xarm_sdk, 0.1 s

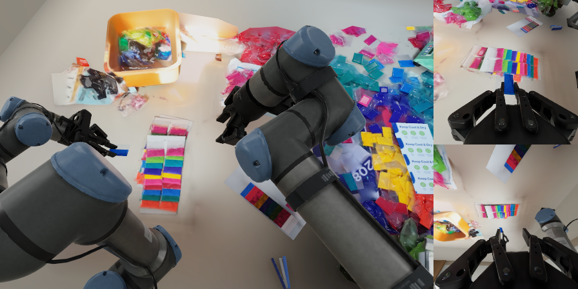R 421 118 392, -10 46 -88, -98 -21 0, 54. L 408 489 133, 15 -61 -78, -94 -33 8, 25. Camera 62 44 996, 46 11 -88, 23 -97 0
right.set_servo_cartesian([420.9, 118.3, 391.6, 180.0, 28.4, -78.0])
right.set_gripper_position(524)
left.set_servo_cartesian([408.3, 489.4, 133.2, 174.4, -38.7, -67.4])
left.set_gripper_position(243)

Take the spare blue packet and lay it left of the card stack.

right.set_servo_cartesian([420.9, 118.2, 391.5, 180.0, 28.4, -78.0])
right.set_gripper_position(521)
left.set_servo_cartesian([349.8, 541.4, 67.7, 176.7, -44.8, -65.8])
left.set_gripper_position(0)
